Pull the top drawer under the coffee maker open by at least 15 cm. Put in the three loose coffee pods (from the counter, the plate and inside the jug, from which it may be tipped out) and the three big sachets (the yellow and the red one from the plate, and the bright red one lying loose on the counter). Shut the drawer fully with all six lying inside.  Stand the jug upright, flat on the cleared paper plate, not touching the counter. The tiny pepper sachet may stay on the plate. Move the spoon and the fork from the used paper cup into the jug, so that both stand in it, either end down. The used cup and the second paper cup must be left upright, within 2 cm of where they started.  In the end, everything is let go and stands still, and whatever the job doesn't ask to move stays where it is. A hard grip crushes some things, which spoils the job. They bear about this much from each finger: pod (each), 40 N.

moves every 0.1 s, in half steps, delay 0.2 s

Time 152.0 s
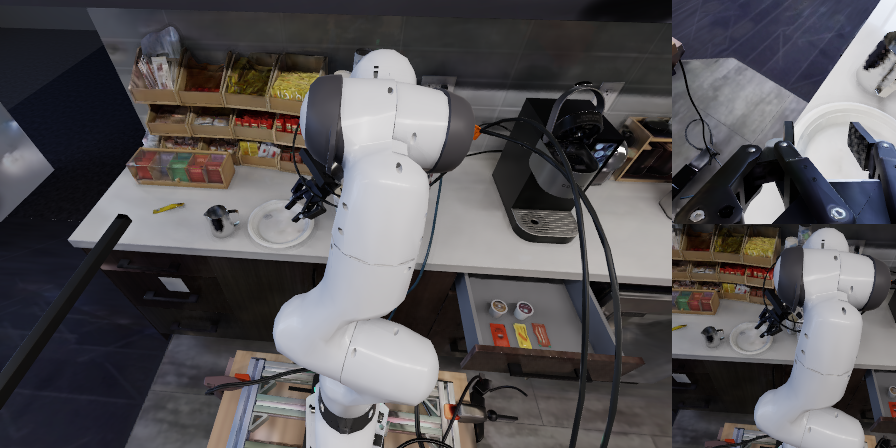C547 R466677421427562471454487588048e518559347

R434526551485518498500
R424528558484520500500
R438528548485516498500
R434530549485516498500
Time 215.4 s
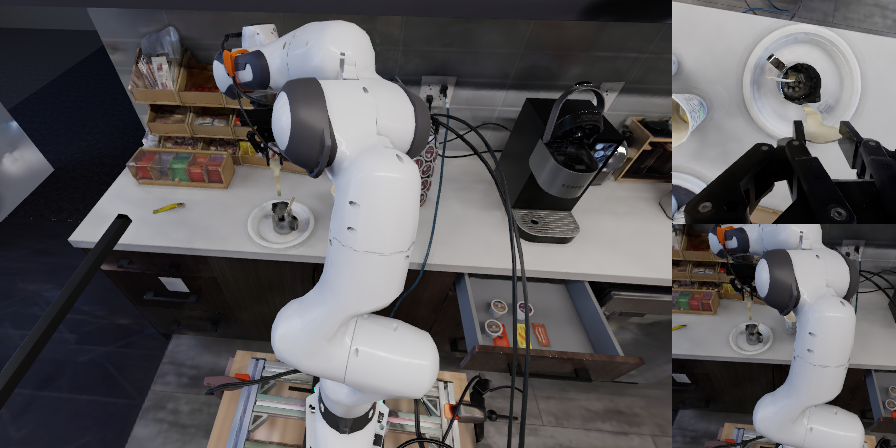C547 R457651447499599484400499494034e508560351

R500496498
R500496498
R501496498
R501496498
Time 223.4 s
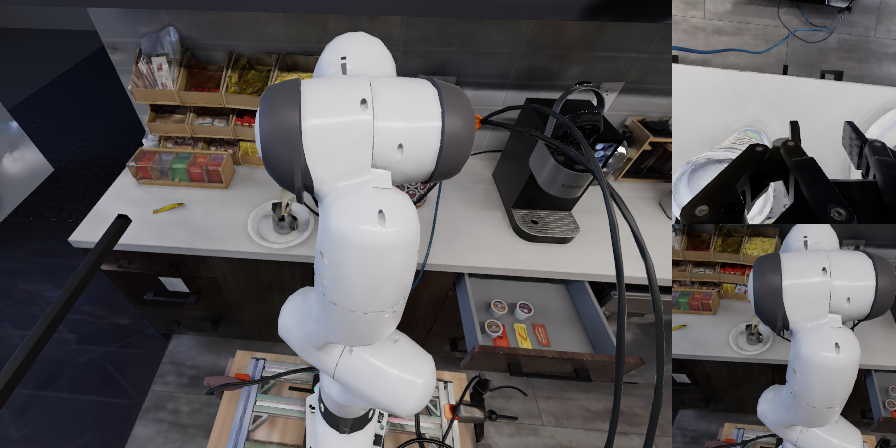C547 R503677417503599486400503499040e509548326

R577508446513498501500
R579508445513498501495
R581510443515500501495
R588512439515500501500
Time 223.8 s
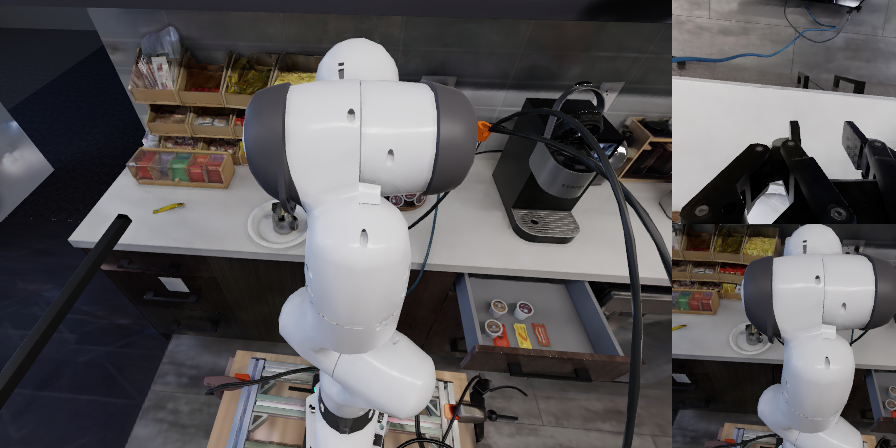C547 R513680411502599488400502499039e508546320

R575510446515500501500
R577508446514500499500
R579508445514500499500
R586510441514500499500
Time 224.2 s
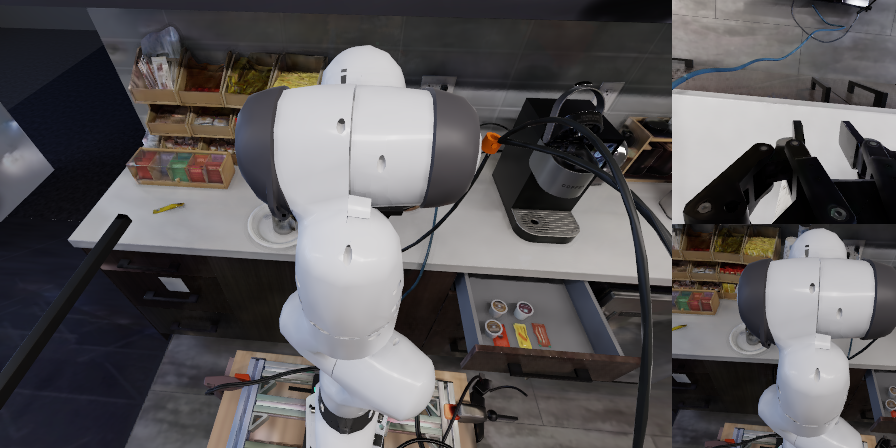C547 R522682405502600490400502500035e507546317

R576508448515500501500
R577510446515500501495
R579510445515498501495
R586512440514500499500
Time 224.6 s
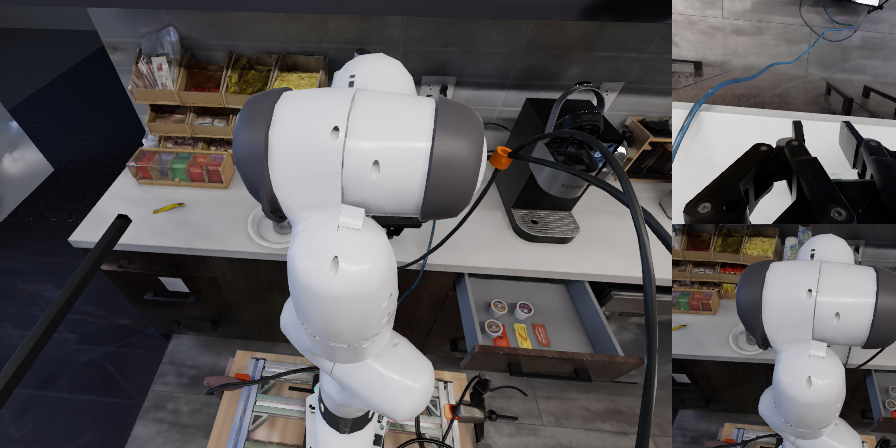C547 R532684399502600493400502500035e507545314

R571508447514500499500
R573508447514500499500
R575508444516500498500
R582510440516500498500
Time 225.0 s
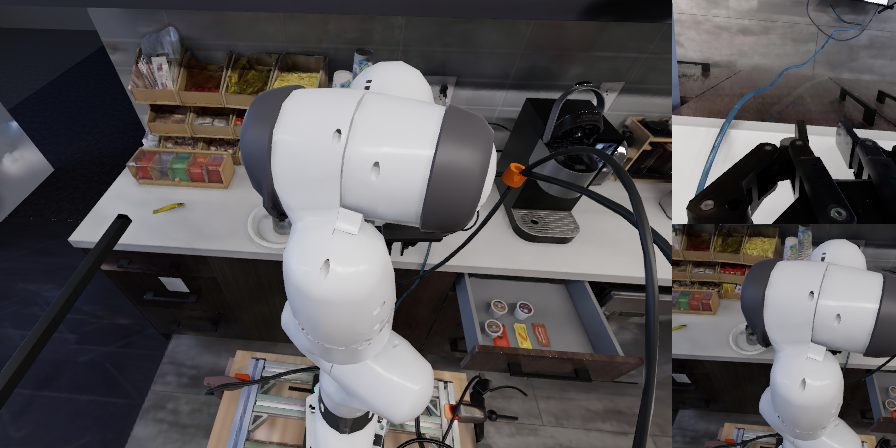C547 R543687392501600496400501501030e508545312

R571508447514500499500
R573508445514500497495
R573510447514500497495
R581514443516500498500
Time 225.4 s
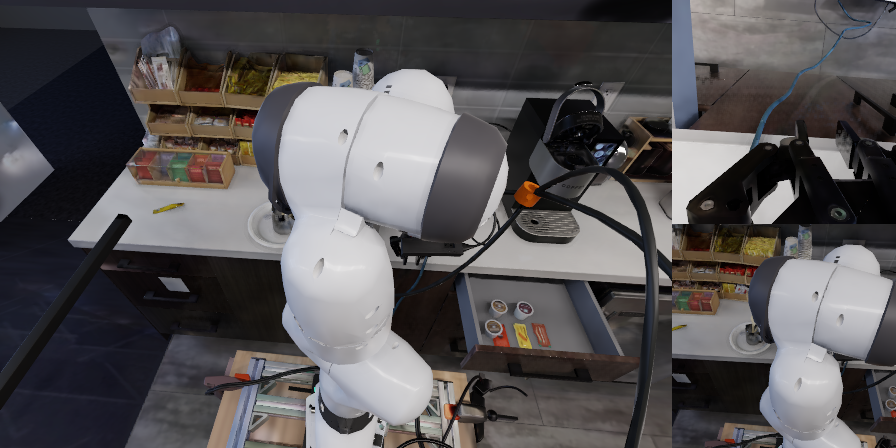C547 R555689385501600500400501502029e510545311

R568514450514500499500
R571518447514500499500
R575520446514500497500
R583522442514500497500
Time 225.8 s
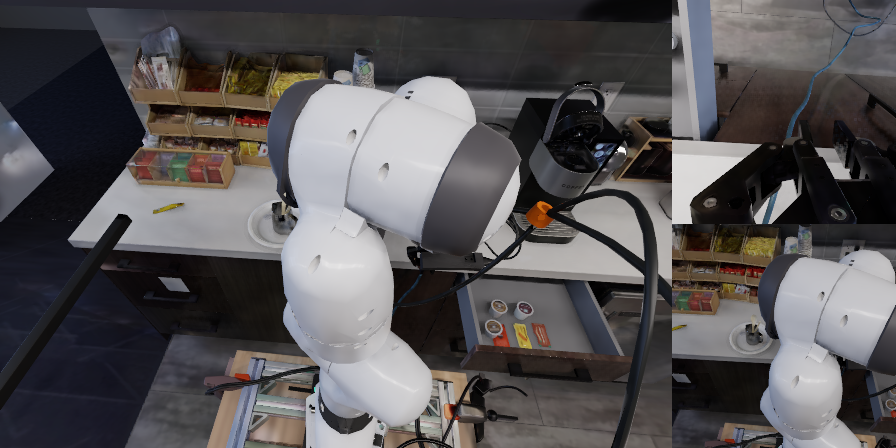C547 R565691379501600504400500502025e513545311

R570520450512500497500
R572520449512500497493
R576520450514500497493
R587520445513500495494
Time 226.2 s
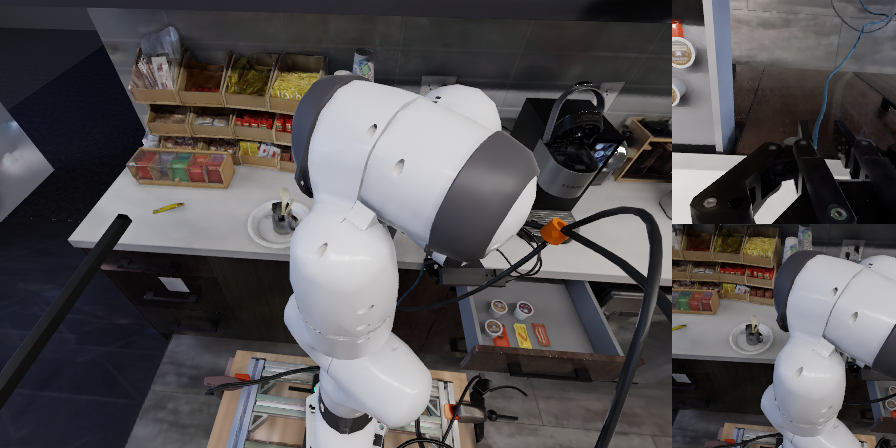C547 R574693372500600508400500503024e517545311

R579518454511500495500
R583520451509500494500
R586520450509500494500
R593522444509502494500
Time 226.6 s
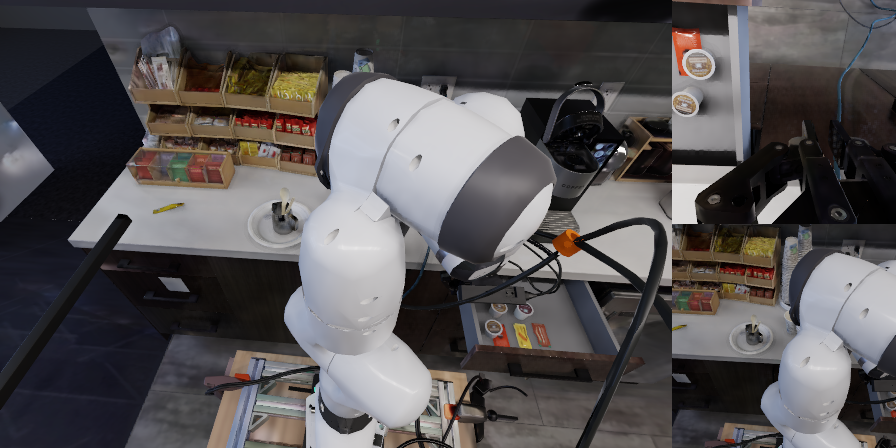C547 R582695367499599512400499503018e521546313

R582520449507502494500
R585520446505500495500
R587522443505500495500
R592524440505500495500
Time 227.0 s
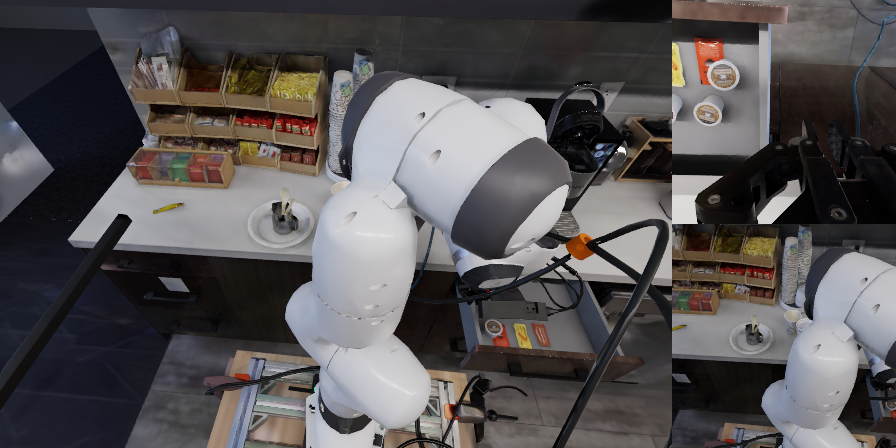C547 R594698360500599516400499504017e528548316

R577520446
R577522444
R579522443503500497500
R585524438e562524499
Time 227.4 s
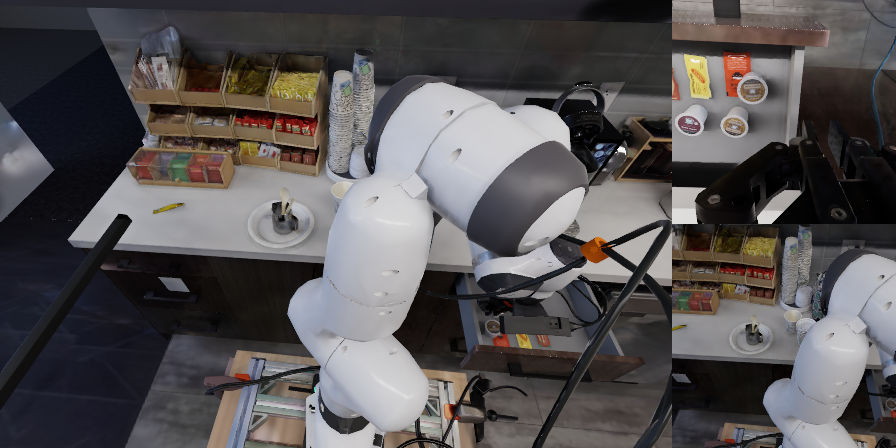C547 R604701354501599517400500504017e534550319

R575520444506500499500e554522495
R574524442506500499494
R577526444508500498494
R583528442507500496495
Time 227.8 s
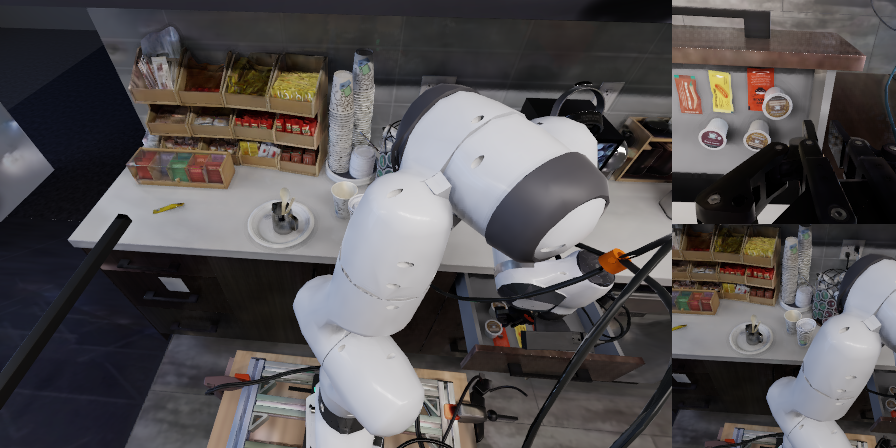C547 R613704348501598518400500505017e540553320

R570524452507500496500
R570530450507502496500
R571536447508502498500
R576542442510502498500
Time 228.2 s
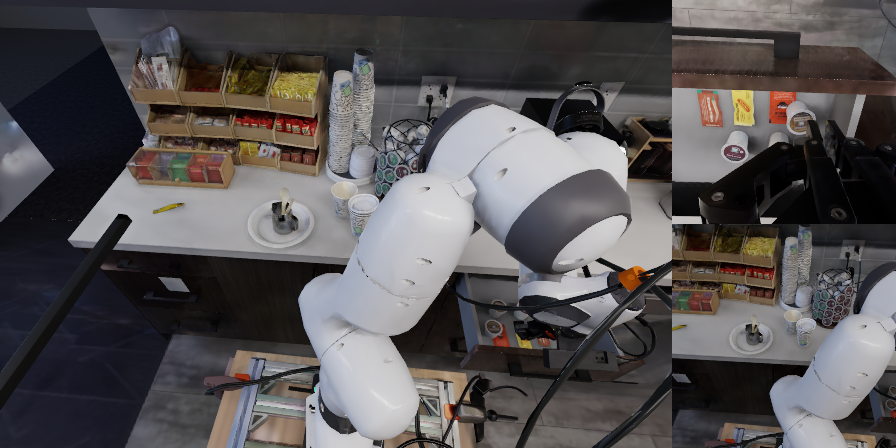C547 R624708341501598520400500505011e549557319

R566538449507500496500
R561548448509500496495
R557558449509500496495
R559568446509502496500
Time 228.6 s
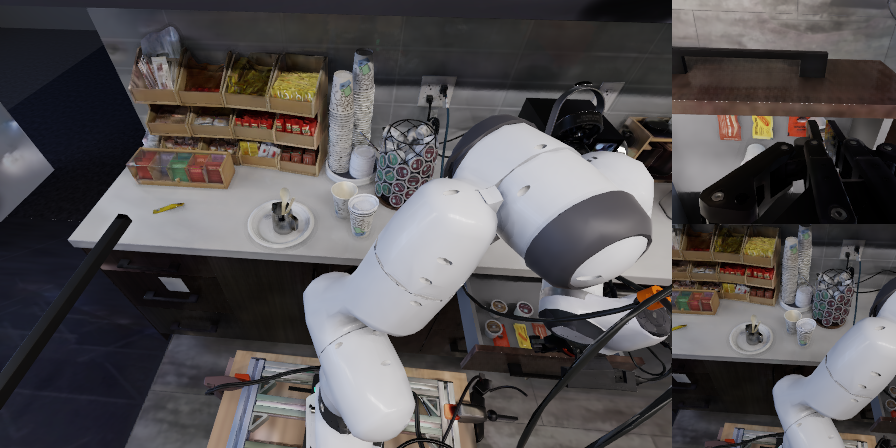C547 R633713334500597523400499506010e557562318

R552558452509502496500
R546566454509502496500
R540572455509502496500
R538582455509502494500
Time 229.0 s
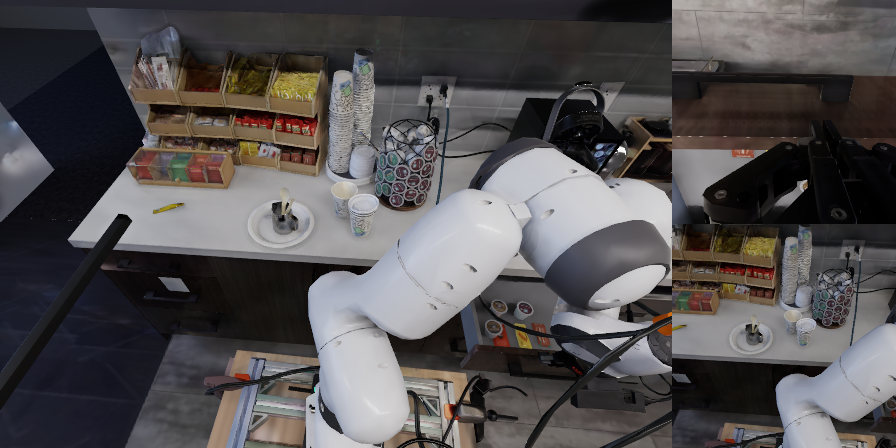C547 R639721329500597526400498506006e566569316

R531570459509502494500
R527576460509502494494
R523580461507502494494
R521588460506502492500
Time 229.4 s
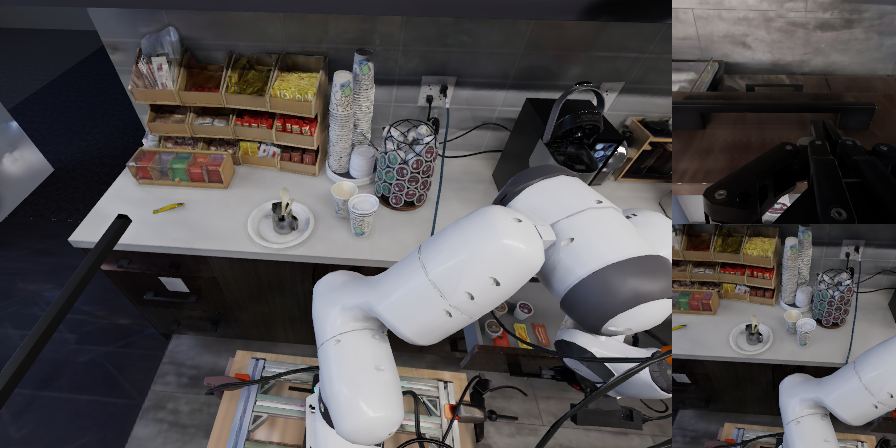C547 R642732325499596530400497507005e574578313

R520576464504502493500
R520576483504502491500
R521578503502502491500
R522558505500502490500
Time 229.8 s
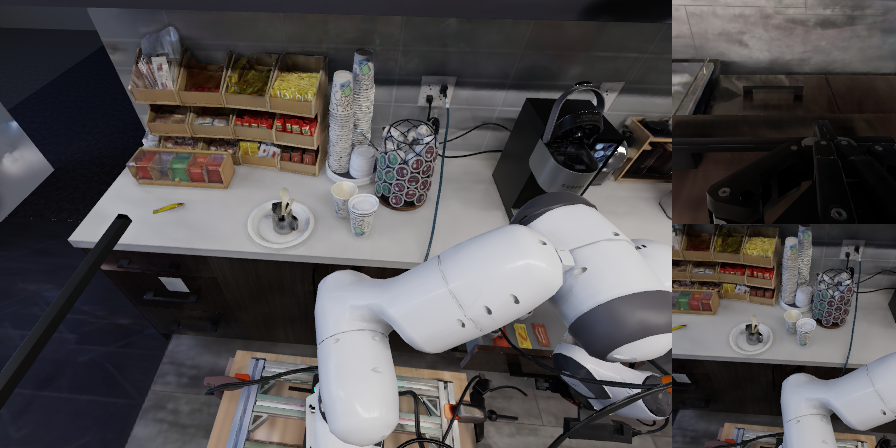C547 R642744323498594533400496506000e580587310

R520540514498502490500
R521524519498504490500
R522508530496504491500
R521502542496504491500
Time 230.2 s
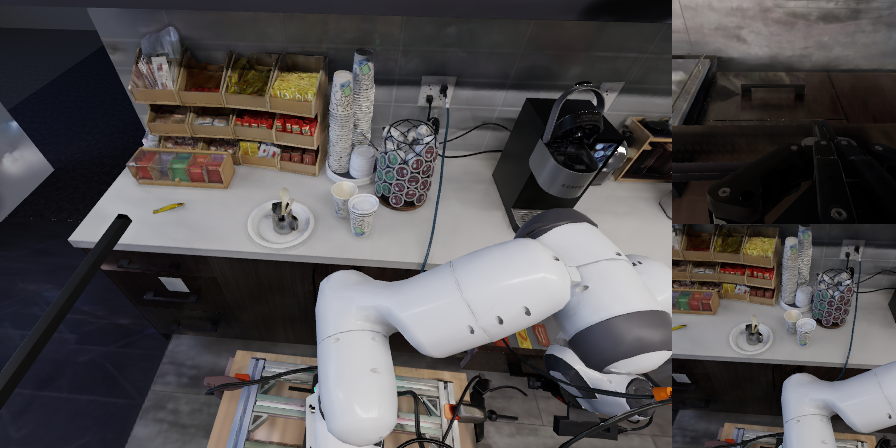C547 R643752327498594535400496506000e583594310

R520498563496504491500
R522498579496504493500
R521498583496506493500
R522498587496506493500
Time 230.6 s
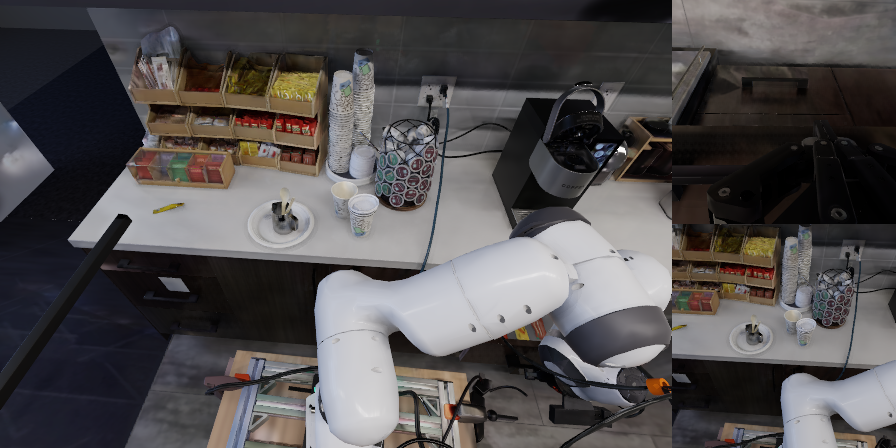C547 R644753335499593536400497505000e584596313

R522498587494506493500
R521498585495508495500
R519498561495508495500
R521498559495506495500
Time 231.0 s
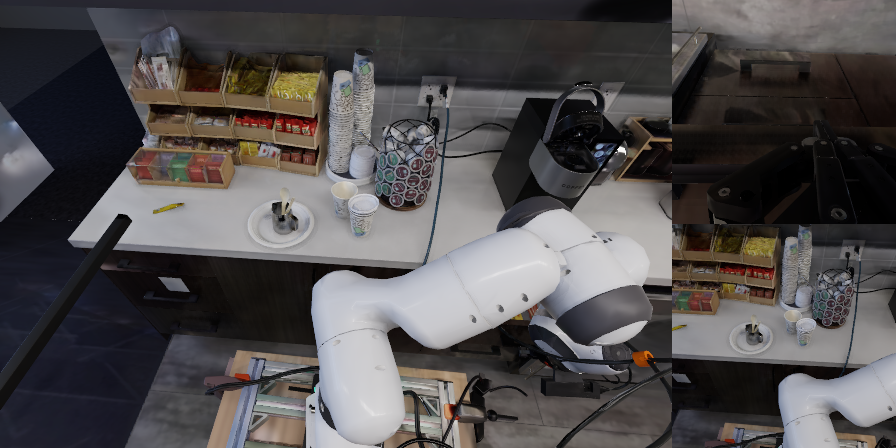C547 R645753350499593536400497505000e583597320

R523500558494506493500
R524500562494506493500
R524502548494504493500
R524502556494504493500
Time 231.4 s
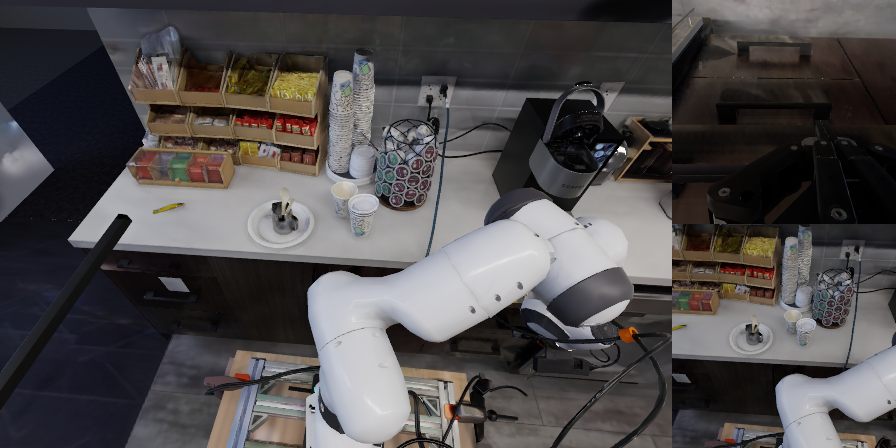C547 R646753364499593536400497506000e582599327

R525502560494504493500
R527502567492504494500
R525502551492504494500
R526502553494504493500
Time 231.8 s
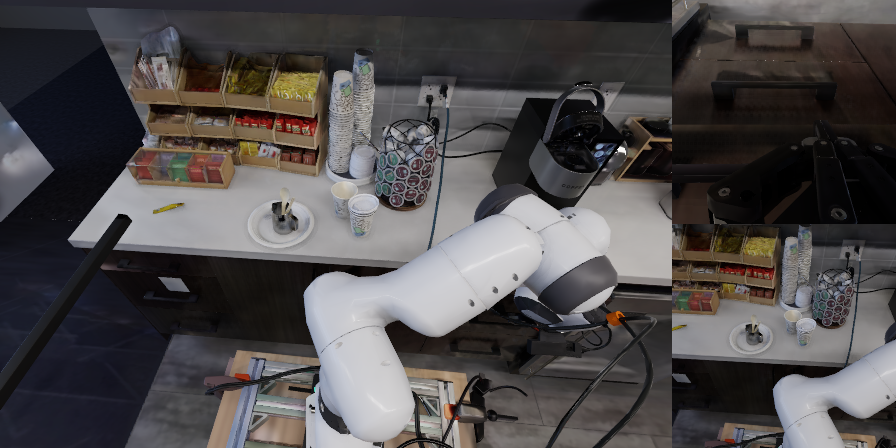C547 R646753375499593537400497506000e580602333

R526502547494504493500
R525502535494504493500
R525502527495504495500
R526502520495504495500
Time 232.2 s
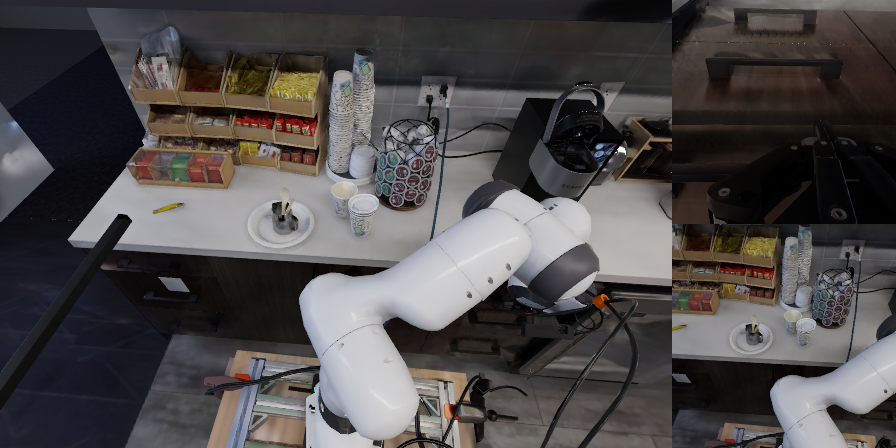C547 R647753386500593536400497506000e578604339

R524502506495504495500
R524502504497502495500
R523500502497502495500
R521500501497502497500
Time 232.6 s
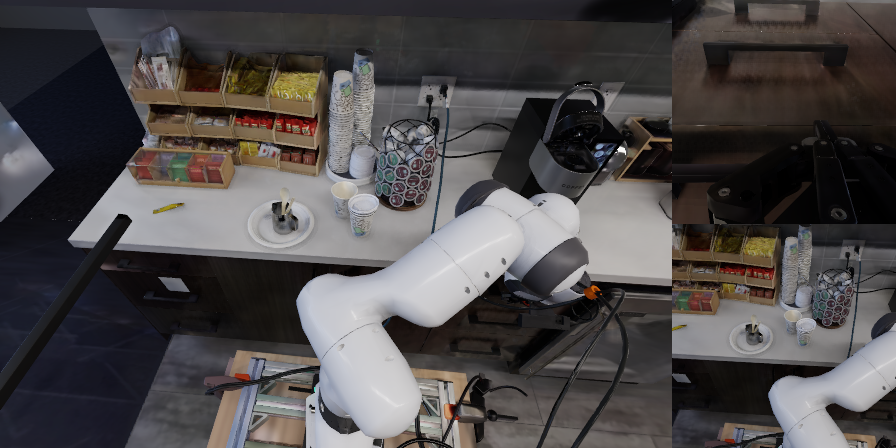C547 R648753392500594535400498507000e577606342

R521498503
R520496507
R522494513497502495500
R521494519497502495500
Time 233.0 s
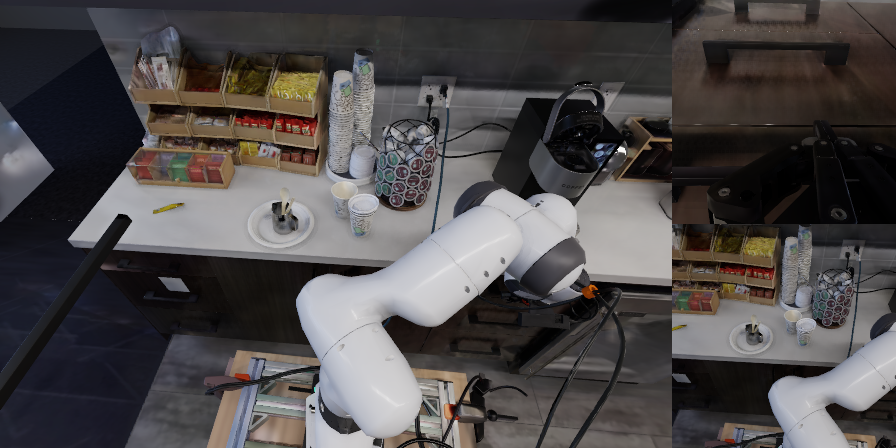C547 R648754393500594535400498506000e577607343

R520492522499502494500
R520492522500502494500
R520492522501502496500
R520492522501502496500
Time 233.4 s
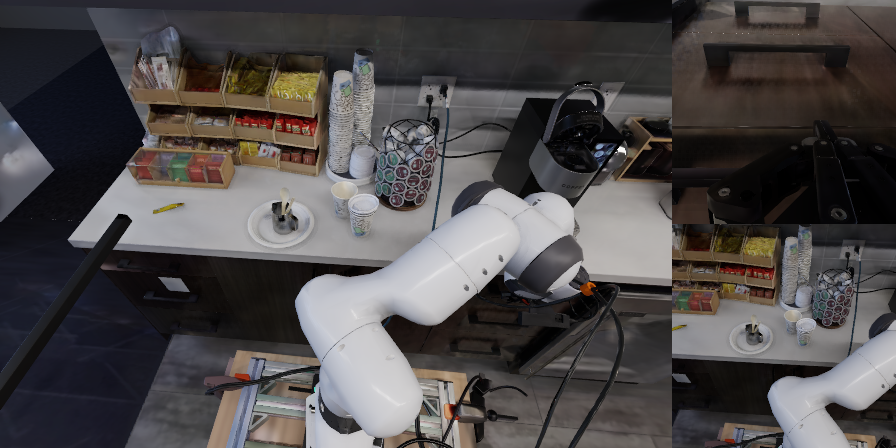C547 R648754393500594533400498507000e577608343

R520492522501502496500
R520492522500502494500
R520492522500502494500
R520492522500502494500
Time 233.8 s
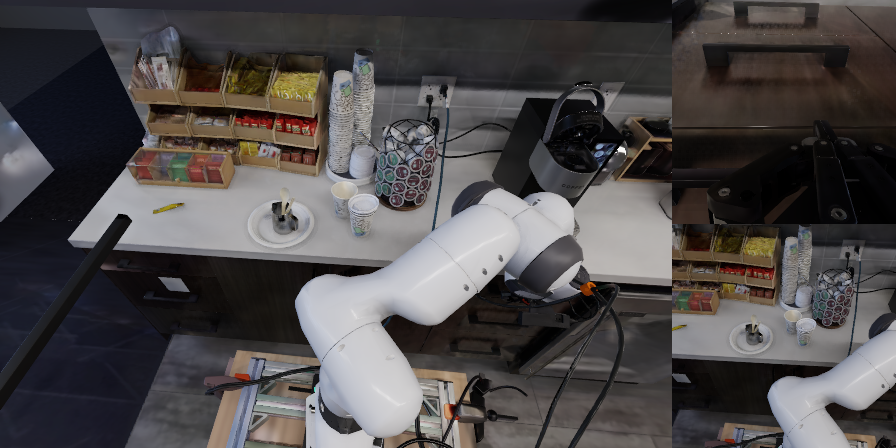C547 R648754393500594533400497507000e577608343

R520492522500502494500
R520492522500502494500
R520492522500502494500
R520492522500502494500
R520492522500502494500
R519484503500502494500
R517476485500502494500
R516454457500502494514
R513432427500502494513
R509402403500502494540
R499382387501502496534
R490372383501500496540
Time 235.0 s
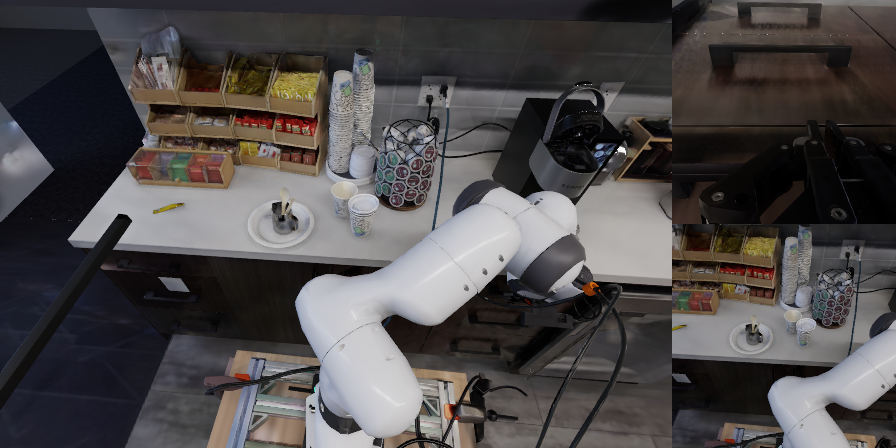C547 R649752392500594533400498507011e577607343

R478370388500500498540
R473386401500498498540
R471404415500498498540
R471434435500498498540
